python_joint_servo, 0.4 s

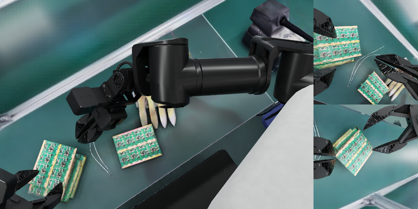R joints -45 -15 64 -97 -18 50 37, 395 179 115, 2 71 -70, 100 -4 -1, 5. L joints 30 59 16 -129 20 45 -46, 345 295 117, 31 -48 -82, -85 -53 -1, 62. Camera 172 82 859, 25 -16 -96, -54 -84 0
right.servo_j([-0.779, -0.257, 1.109, -1.684, -0.311, 0.869, 0.648])
right.gripper.move(0.005)
left.servo_j([0.522, 1.027, 0.275, -2.255, 0.346, 0.781, -0.803])
left.gripper.move(0.062)

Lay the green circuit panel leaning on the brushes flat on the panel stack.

right.servo_j([-0.598, -0.495, 0.968, -2.155, -0.398, 1.218, 0.477])
left.servo_j([0.098, 1.166, -0.211, -2.223, 0.234, 0.661, -0.963])
left.gripper.move(0.064)
